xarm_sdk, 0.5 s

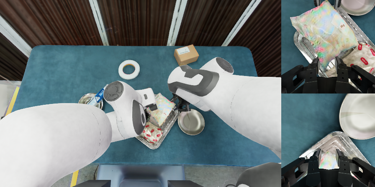R 446 -179 75, -10 32 -94, -97 -25 2, 32. L 408 -42 76, 6 -33 -94, -96 -27 3, 32. Camera 199 -19 834, 37 1 -93, 0 -100 -1
right.set_servo_cartesian([446.5, -179.0, 74.9, 178.9, 19.8, -76.2])
right.set_gripper_position(320)
left.set_servo_cartesian([408.2, -42.2, 76.3, 178.2, -19.7, -73.9])
left.set_gripper_position(320)

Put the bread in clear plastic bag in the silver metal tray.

right.set_servo_cartesian([447.1, -175.2, 49.5, 180.0, 20.1, -74.7])
right.set_gripper_position(319)
left.set_servo_cartesian([410.2, -36.9, 53.1, 180.0, -20.2, -74.4])
left.set_gripper_position(318)
